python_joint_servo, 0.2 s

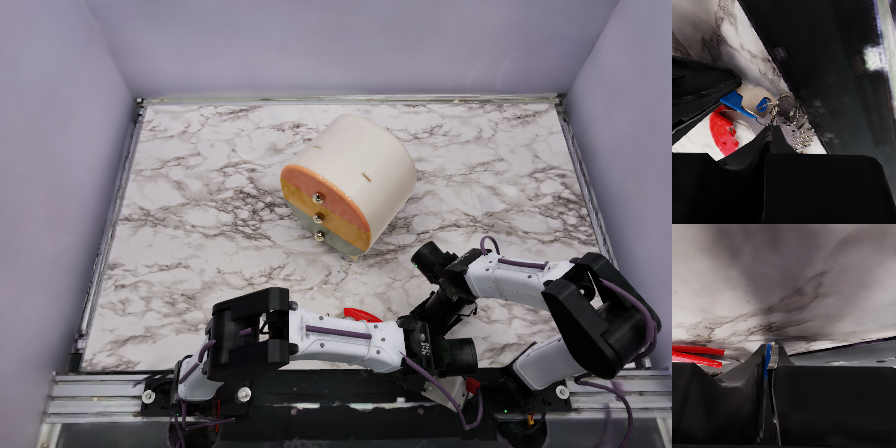R joints 36 85 33 -38 -23 86, 93 -109 10, -25 31 -92, -76 -64 -1, 5. L joints -88 116 84 -50 -8 30, 61 -69 35, 16 -12 -98, -87 45 -20, 2. Camera -164 38 965, 49 0 -87, -1 -100 0
right.servo_j([0.632, 1.492, 0.574, -0.664, -0.397, 1.504])
right.gripper.move(0.005)
left.servo_j([-1.535, 2.033, 1.463, -0.876, -0.148, 0.519])
left.gripper.move(0.002)

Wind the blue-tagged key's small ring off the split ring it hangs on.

right.servo_j([0.632, 1.492, 0.574, -0.663, -0.396, 1.504])
right.gripper.move(0.000)
left.servo_j([-1.534, 2.061, 1.465, -0.895, -0.153, 0.512])
left.gripper.move(0.000)
